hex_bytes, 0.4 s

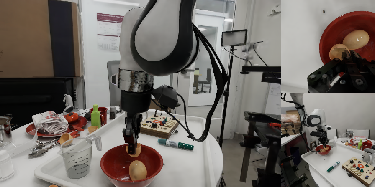R -20 225 389, -5 100 3, -18 2 -98, 5. Camera 306, 0 18 98, 100 -2 0

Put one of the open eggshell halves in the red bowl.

8087FF89680881080AFFB
